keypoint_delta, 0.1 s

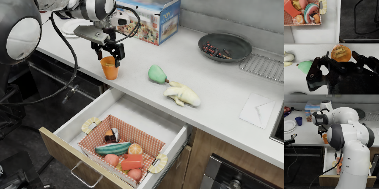R -135 536 801, -1 100 0, -83 -1 56, 87. Camera 811, 0 66 75, 100 0 0

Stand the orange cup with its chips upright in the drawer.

R499513508507499497501501504
